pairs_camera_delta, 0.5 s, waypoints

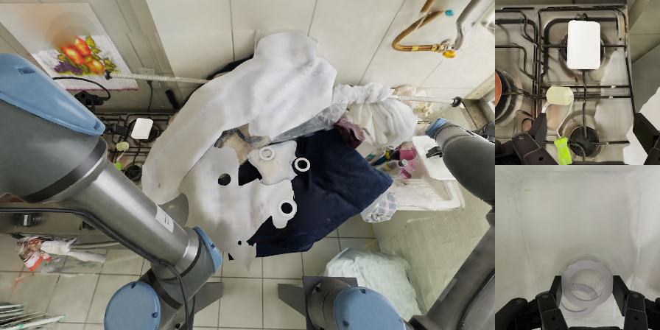R 885 -46 1024, 0 28 96, -100 4 -1, 56. L -526 -122 854, 2 10 99, 100 2 -2, 88. Camera 901, -1 -47 -88

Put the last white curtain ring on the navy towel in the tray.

R: position x=-1 y=-2 z=-4 rotation rx=+0.0 ry=+0.0 rz=+0.0 grip=+20 | L: position x=+0 y=+0 z=-1 rotation rx=+0.1 ry=+0.1 rz=+0.4
